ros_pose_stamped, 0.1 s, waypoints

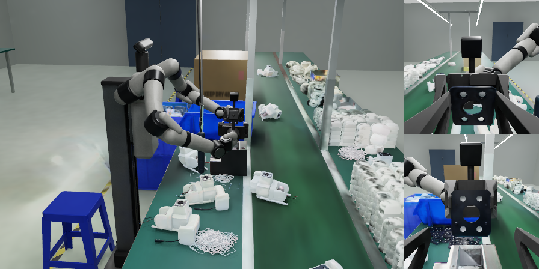R 415 -37 299, -1 99 15, 100 1 0, 89. L 414 2 326, 1 -97 23, -100 -1 0, 44. Camera 440 -1755 870, -9 93 -34, 99 10 0
right_pose: {position: {x: 0.4154, y: -0.0369, z: 0.2990}, orientation: {x: -0.457, y: -0.462, z: -0.537, w: 0.538}}
right_gripper: {position: 0.0893}
left_pose: {position: {x: 0.4136, y: 0.0016, z: 0.3262}, orientation: {x: 0.439, y: -0.437, z: 0.559, w: 0.552}}
left_gripper: {position: 0.0438}

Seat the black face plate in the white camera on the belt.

right_pose: {position: {x: 0.4135, y: -0.0237, z: 0.3023}, orientation: {x: -0.455, y: -0.462, z: -0.539, w: 0.538}}
left_pose: {position: {x: 0.4135, y: 0.0015, z: 0.3263}, orientation: {x: 0.443, y: -0.437, z: 0.558, w: 0.549}}
left_gripper: {position: 0.0387}
